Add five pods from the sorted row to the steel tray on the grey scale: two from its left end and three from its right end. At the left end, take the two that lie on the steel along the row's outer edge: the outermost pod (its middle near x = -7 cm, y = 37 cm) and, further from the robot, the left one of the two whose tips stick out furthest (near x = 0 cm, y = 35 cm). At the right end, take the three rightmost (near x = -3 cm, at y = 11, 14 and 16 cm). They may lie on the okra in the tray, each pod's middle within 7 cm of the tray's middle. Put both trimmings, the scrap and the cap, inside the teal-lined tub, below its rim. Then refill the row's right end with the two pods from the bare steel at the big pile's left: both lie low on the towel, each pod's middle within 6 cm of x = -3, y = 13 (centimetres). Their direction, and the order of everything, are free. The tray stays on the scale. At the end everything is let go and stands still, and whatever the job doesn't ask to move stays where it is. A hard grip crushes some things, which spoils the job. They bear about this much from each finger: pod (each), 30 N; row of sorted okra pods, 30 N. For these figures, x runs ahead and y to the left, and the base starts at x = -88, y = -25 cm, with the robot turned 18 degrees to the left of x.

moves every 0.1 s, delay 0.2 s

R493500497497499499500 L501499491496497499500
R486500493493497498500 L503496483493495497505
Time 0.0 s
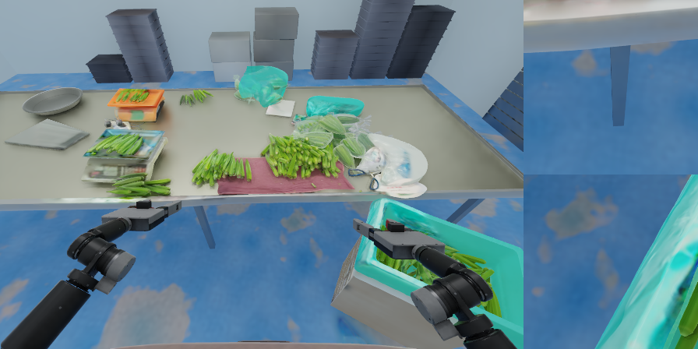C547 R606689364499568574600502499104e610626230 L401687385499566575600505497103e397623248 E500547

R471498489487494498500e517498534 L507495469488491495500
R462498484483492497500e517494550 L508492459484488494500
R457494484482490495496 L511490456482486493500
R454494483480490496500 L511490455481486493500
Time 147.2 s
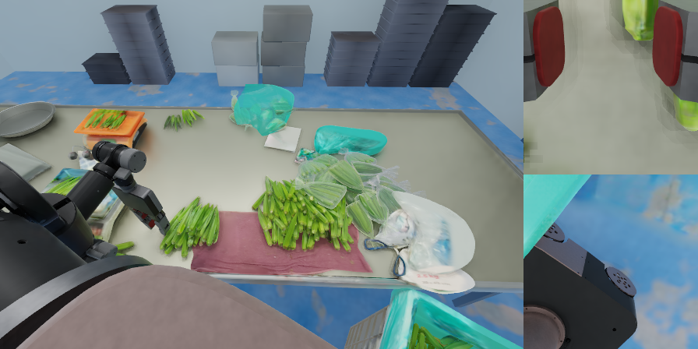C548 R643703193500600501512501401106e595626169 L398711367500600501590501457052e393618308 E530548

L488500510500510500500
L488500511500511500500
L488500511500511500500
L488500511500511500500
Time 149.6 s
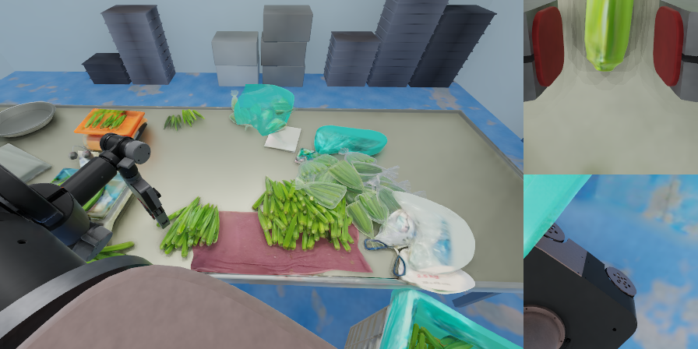C548 R643703193500600501512501401106e595626169 L397711376500600500573500432052e390612317 E530548

hold
L500500500500500500507
hold
hold
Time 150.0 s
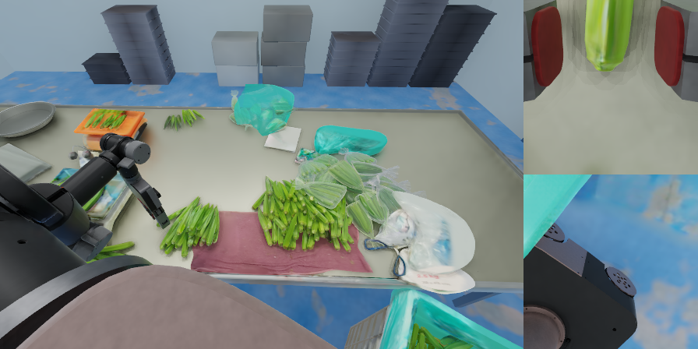C548 R643703193500600501512501401106e595626169 L397711376499600500573500432049e390612317 E530548

L500500500500500500509
hold
hold
L500500500500500500505
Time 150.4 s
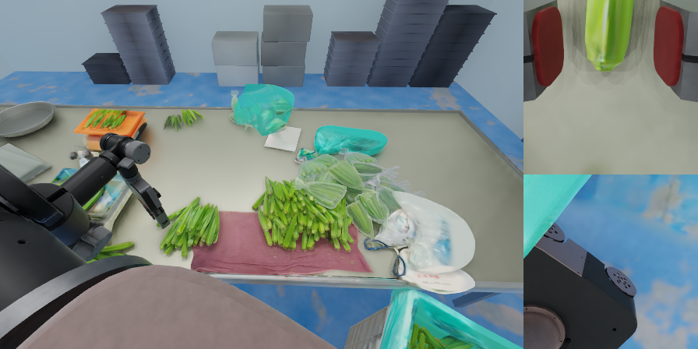C548 R643703193500600501512501401106e595626169 L397711376499600500573500432044e390612317 E530548

L500500500500500500506
hold
hold
L500500500500500500507
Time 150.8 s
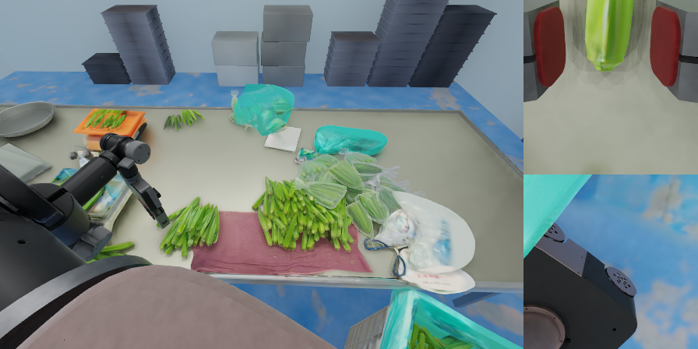C548 R643703193500600501512501401106e595626169 L397711376499600500573500432041e390612317 E530548

L500500500500500500505
hold
hold
L500500500500500500509
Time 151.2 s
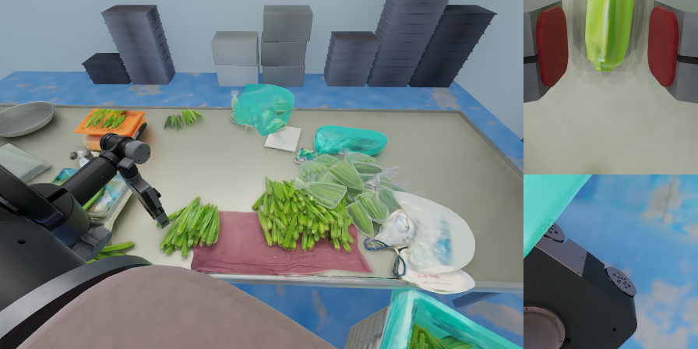C548 R643703193500600501512501401106e595626169 L397711376499600500573500432042e390612317 E530548

hold
hold
L500500500500500500506
L501500500500500500507
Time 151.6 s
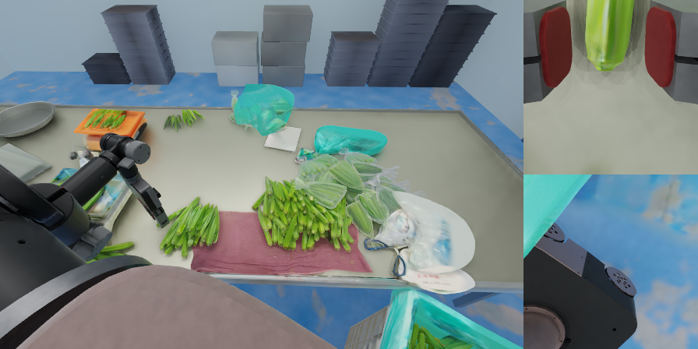C548 R643703193500600501512501401106e595626169 L397711376499600500573500432045e390612317 E530548

hold
hold
L500500500500500500508
hold
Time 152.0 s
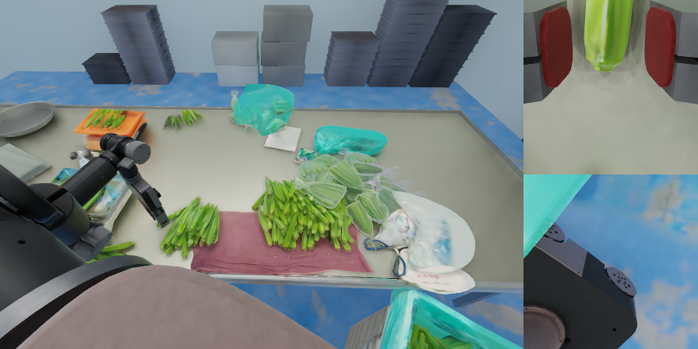C548 R643703193500600501512501401106e595626169 L397712376500600500573500432052e390612317 E530548

hold
L501501504500503500505
L502501507500505500508
L501505505
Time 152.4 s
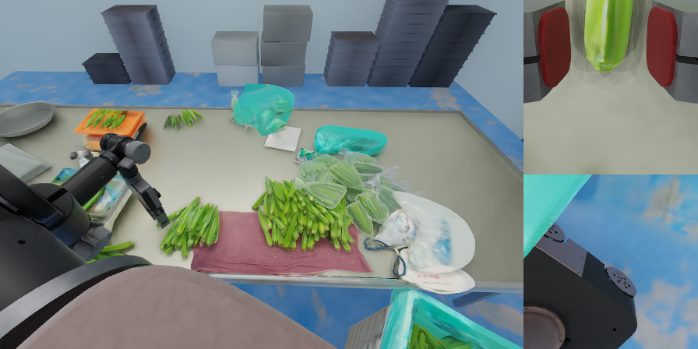C548 R643703193500600501512501401106e595626169 L397712376500600499572500431052e390612317 E530548

L500510502
L500511499500500501508
L500509499
L501506500500500500480
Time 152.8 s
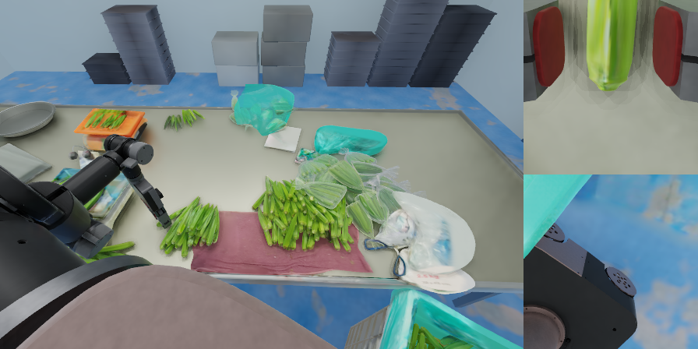C548 R643703193500600501512501401106e595626169 L397715378499600500570501429051e391612319 E530548

L500504500500500500484
L500503500
L500503500500500500507
L500503500500500500496
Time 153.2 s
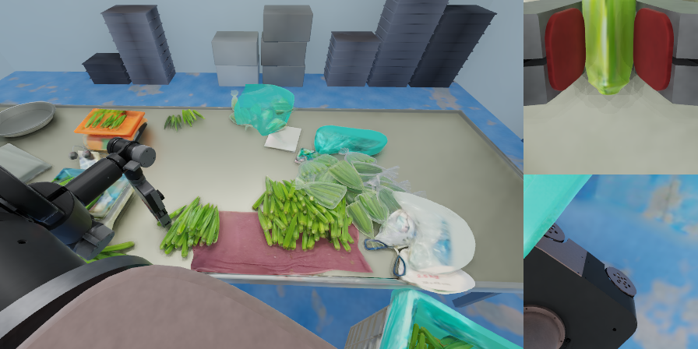C548 R643703193500600501512501401106e595626169 L398717378499600500571501429024e391612319 E530548

L500503500
L500503500
L500502500500501500505
hold
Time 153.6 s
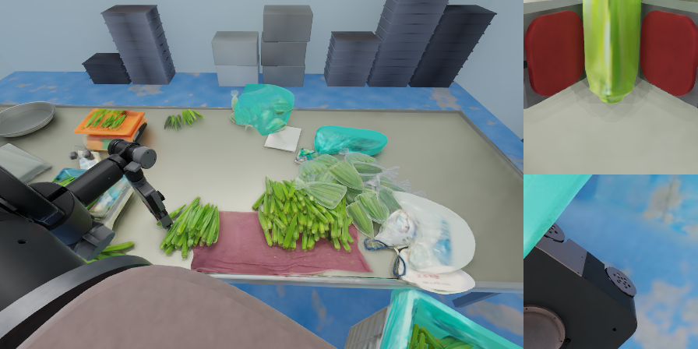C548 R643703193500600501512501401106e595626169 L398718378499600500571501429016e391612319 E530548

hold
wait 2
L500494500
L500487500
L500479501
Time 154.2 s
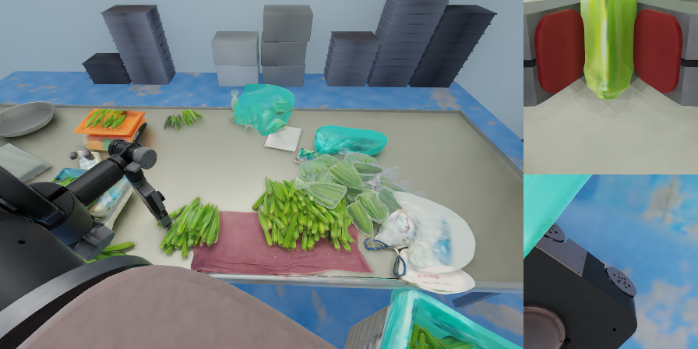C548 R643703193500600501512501401106e595626169 L398717377499600499570500429018e391612319 E530548

L500474501
L498471502500497500500
L496469503500494500500
L494470505501492499500
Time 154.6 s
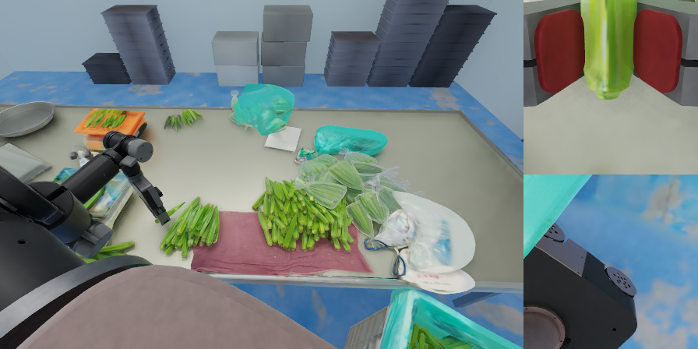C548 R643703193500600501512501401106e595626169 L398708377499600499571500430018e390611319 E530548

L493473504501492499500
L495480503500494500500
L497487503500496500500
L499494501
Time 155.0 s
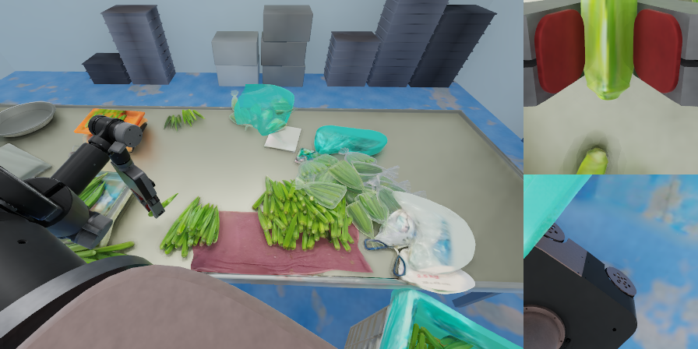C548 R643703193500600501512501401106e595626169 L395697378500600499578500438018e389609321 E530548

hold
hold
hold
hold
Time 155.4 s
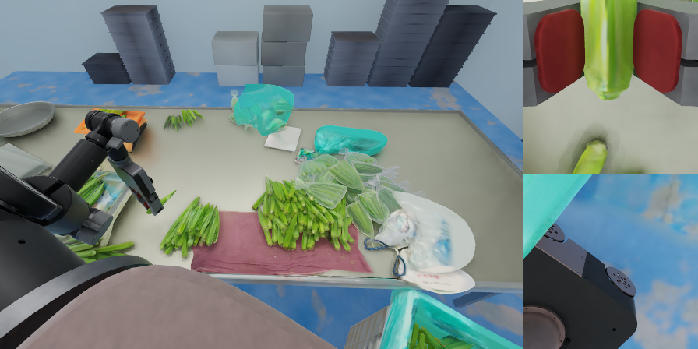C548 R643703193500600501512501401106e595626169 L395695378500600499579500439018e389608322 E530548

L493495501501499502500
L485490503502498503500
L471481505503497505500
L459473507504496507500
L452469508505494508500
L447467509505494509500
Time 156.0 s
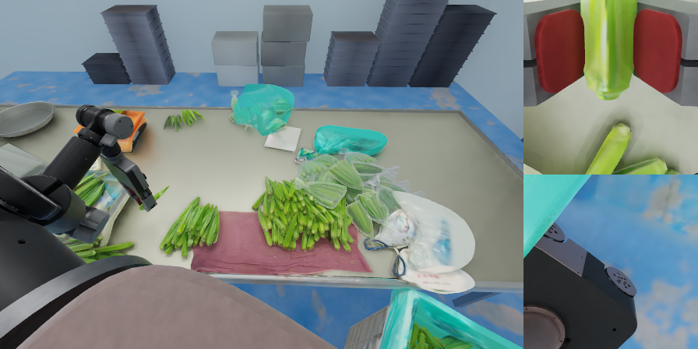C548 R643703193500600501512501401106e595626169 L384687381493600504582508443018e386606322 E530548

L444471509505494509500
L443476509505494509500
L439482509504495508500
L438488510504496507500
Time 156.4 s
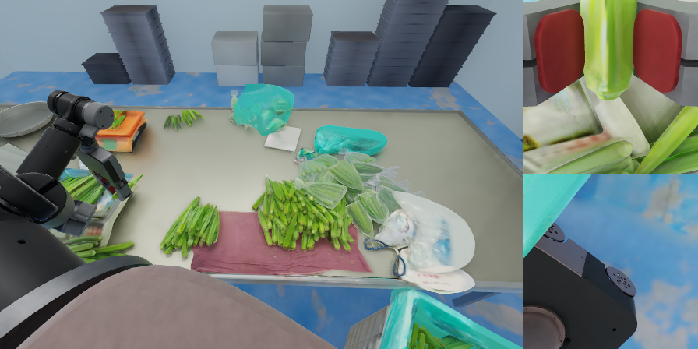C548 R643703193500600501512501401106e595626169 L361675385479597510585523452018e380601321 E530548

L436492509504495507500
L436496508503495507500
L439497508503496507500
L438497508503496507500
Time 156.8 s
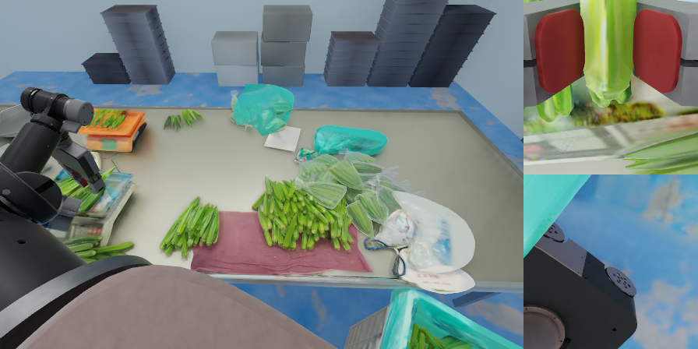C548 R643703193500600501512501401106e595626169 L334672390469594514585534459018e375596320 E530548

L450500506503496505500
L460500504503497504500
L477509502
L490517501
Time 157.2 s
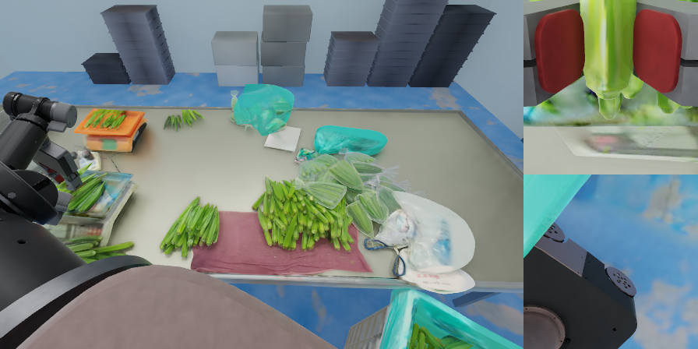C548 R643703193500600501512501401106e595626169 L312671393460590517583543465018e373592321 E530548

L497517500
L499515499
L500508500
L501503499
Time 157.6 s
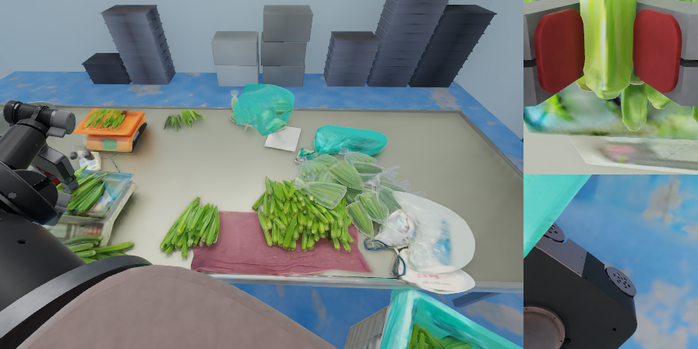C548 R643703193500600501512501401106e595626169 L309677394460590517583544466018e373592321 E530548

L500500500
hold
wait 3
L500498500500500500512
L500496500500500500512
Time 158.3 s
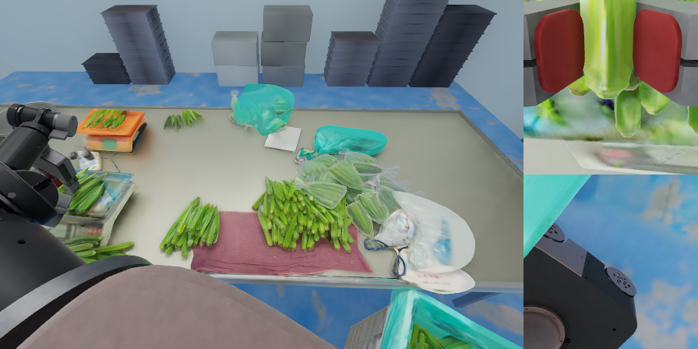C548 R643703193500600501512501401106e595626169 L309678393460590517583544466018e373593321 E530548

L500496500500500500510
L500496500500500500512
L500497500
hold
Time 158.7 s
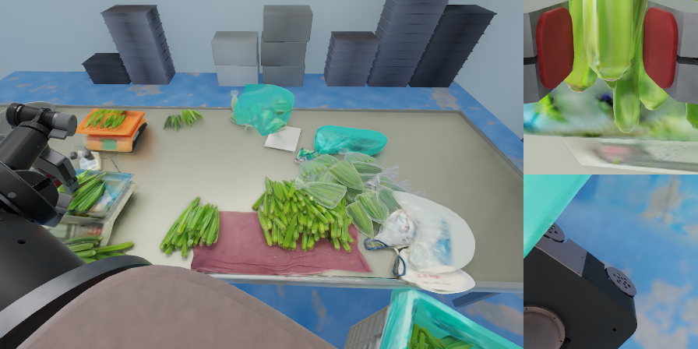C548 R643703193500600501512501401106e595626169 L309677393460590516583544466036e373593321 E530548

L500500501500500500507
L500500501500500500506
hold
hold
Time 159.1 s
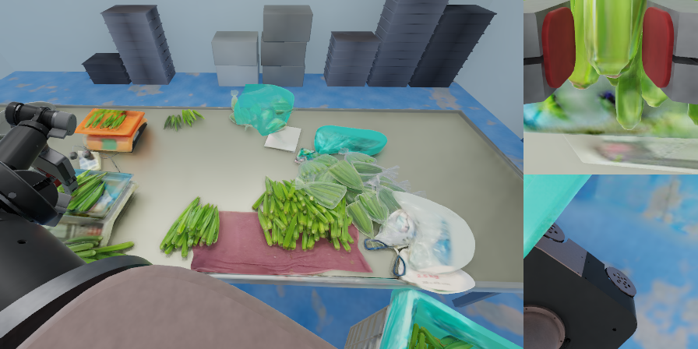C548 R643703193500600501512501401106e595626169 L309677393459590516583544466034e373592321 E530548

L501500500500500500511
hold
hold
L500500500500500500507
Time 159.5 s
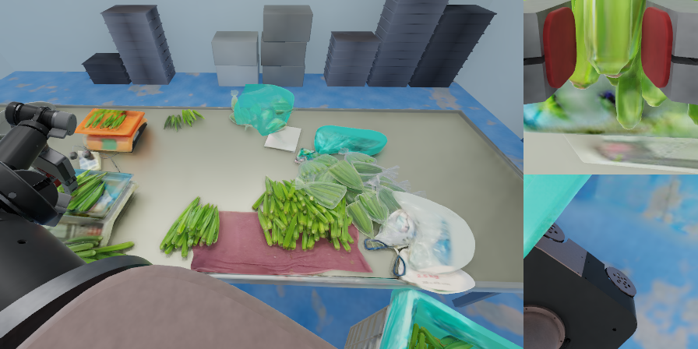C548 R643703193500600501512501401106e595626169 L309676393460590516583544466027e373592321 E530548

hold
hold
hold
L500500500500500500512
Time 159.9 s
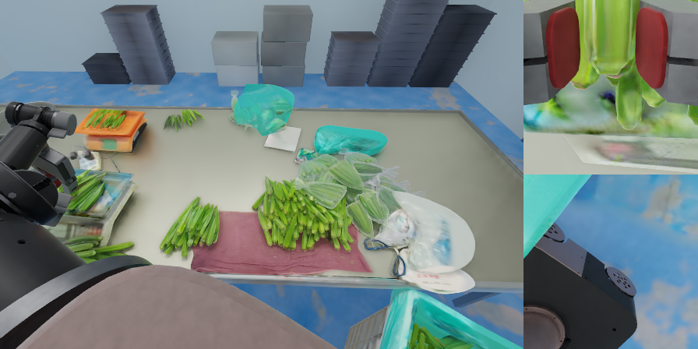C548 R643703193500600501512501401106e595626169 L309676393460590516583544466025e373592321 E530548

hold
hold
L500500500500500500508
hold
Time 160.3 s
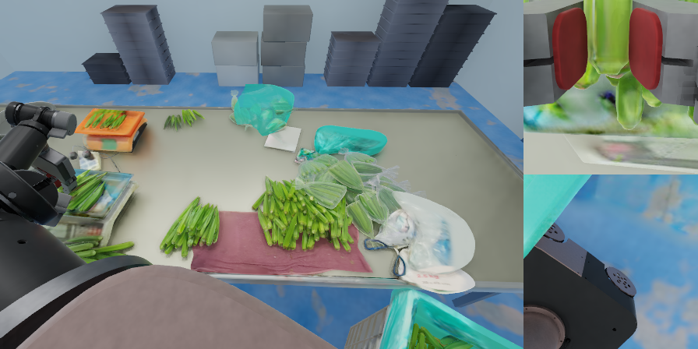C548 R643703193500600501512501401106e595626169 L309676393459590516583544466038e373592321 E530548

hold
hold
L500500500500500500510
hold
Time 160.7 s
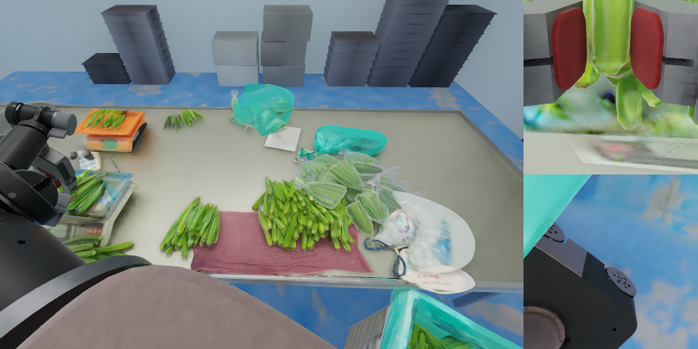C548 R643703193500600501512501401106e595626169 L309676393459590516583544466039e373592321 E530548

hold
L500500500500500500508
hold
hold
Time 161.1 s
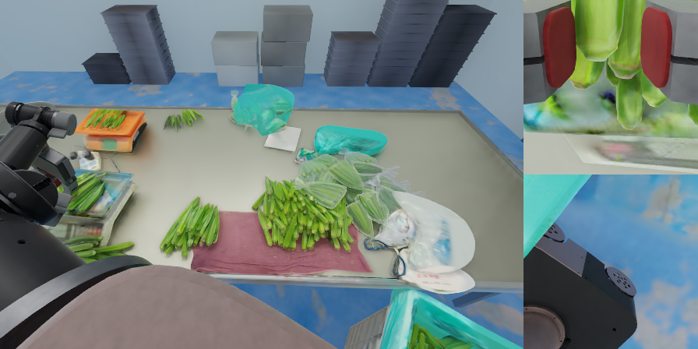C548 R643703193500600501512501401106e595626169 L309676393459590516583544466034e373592321 E530548

L500500500500500500506
L500500500500500500508
hold
hold
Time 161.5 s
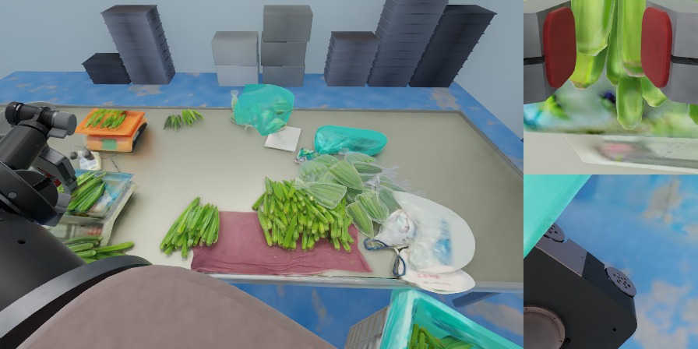C548 R643703193500600501512501401106e595626169 L309676393459590516583544466032e373592321 E530548

L500500500500500500511
hold
hold
L500500500500500500510
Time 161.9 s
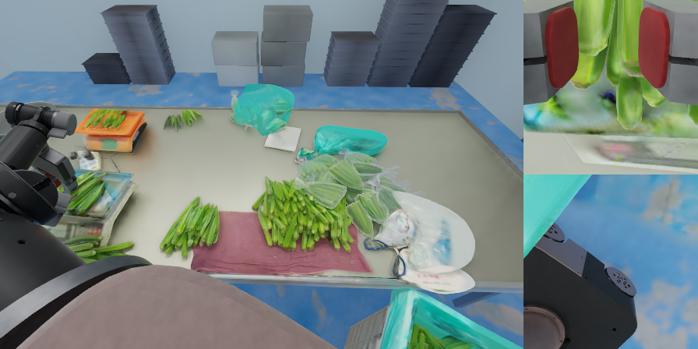C548 R643703193500600501512501401106e595626169 L309676393459590516583544466024e373592321 E530548

hold
hold
L500500500500500500507
L502492499500500500508
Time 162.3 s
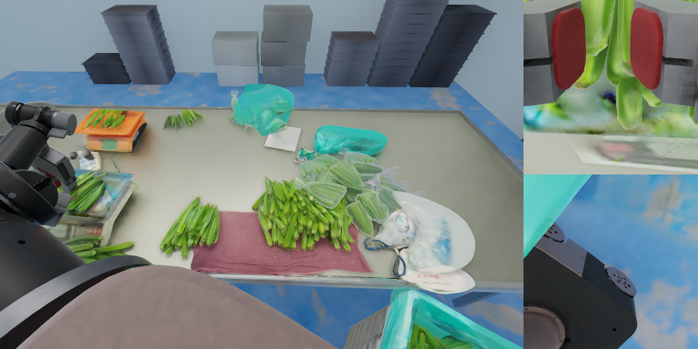C548 R643703193500600501512501401106e595626169 L309676393459590516583544466034e373592321 E530548

L504484498
L518485493499500499500
L531486489499500498511
L545493486499500496500
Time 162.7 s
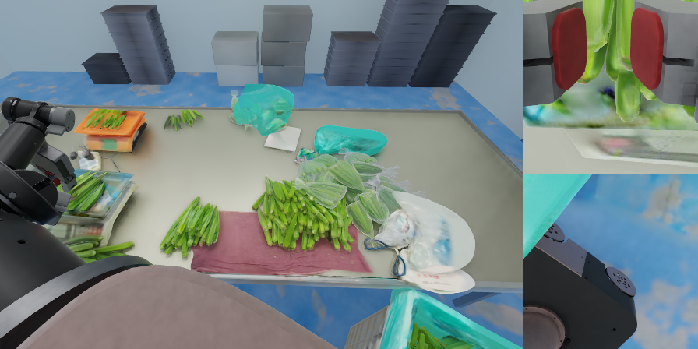C548 R643703193500600501512501401106e595626169 L313671392460590516583543465039e373594320 E530548

L555502479498500494500
L558506479498501494509
L557506481498500495500
L555509488498500495500
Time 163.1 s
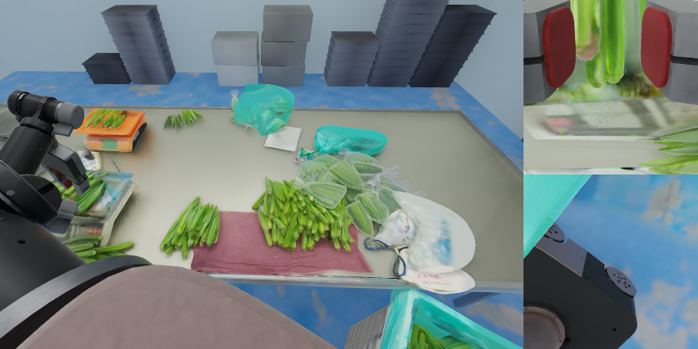C548 R643703193500600501512501401106e595626169 L334670384467593513586536464038e376600317 E530548

L552512493498501494507
L548513498498501494509
L544514502498501495500
L544517507498501495506
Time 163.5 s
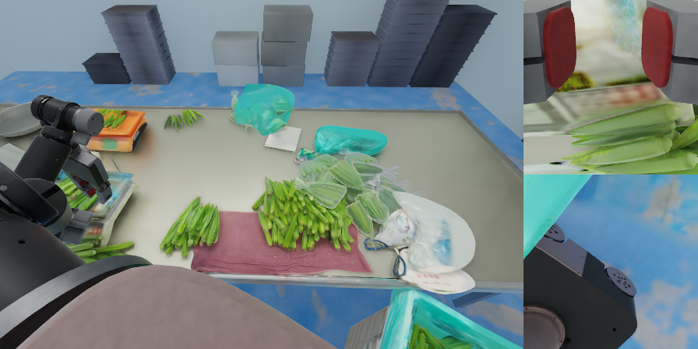C548 R643703193500600501512501401106e595626169 L358676379475596509589527463033e382606318 E530548

L543519509498501495514
L542520512498501495500
L541521514498501495505
L543521515497501494516
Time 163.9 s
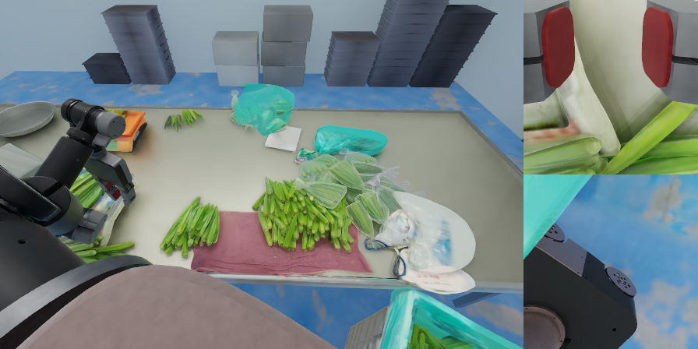C548 R643703193500600501512501401106e595626169 L374683382481598507590520461033e388607322 E530548

L543521514497501494500
L542521515498501495505
L541521515498501495508
L542521514498501495505
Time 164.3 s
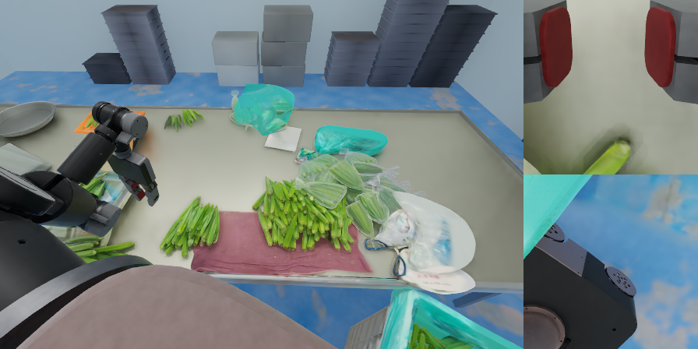C548 R643703193500600501512501401106e595626169 L391692389489599504591512460052e395606328 E530548

L541520514498500495500
L536517512498500496500
L532515511498501496510
L521510507499501497507
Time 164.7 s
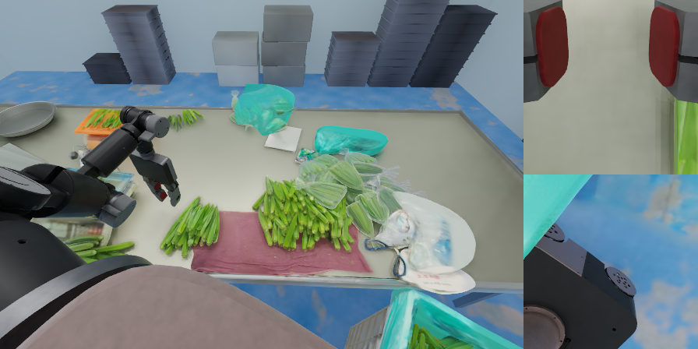C548 R643703193500600500512501401106e595626169 L408701394496600501591504459056e403604334 E530548

L514506505
L506503502500500500505
L501500500500500500506
hold
